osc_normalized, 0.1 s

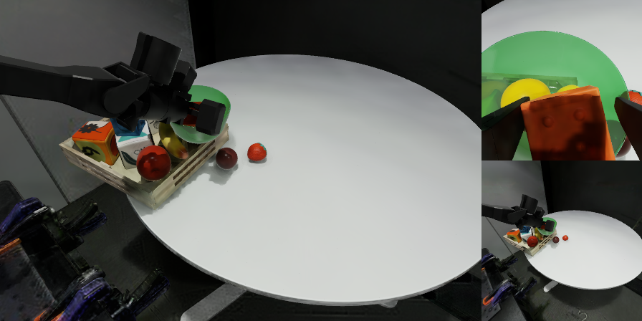R 540 25 142, 79 22 -57, 26 -97 -2, 72. Camera 205 -414 487, 54 51 -67, 68 -74 -1

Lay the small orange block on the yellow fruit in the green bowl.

[-0.032, -0.006, 0.075, 0.003, -0.001, -0.005, -0.67]
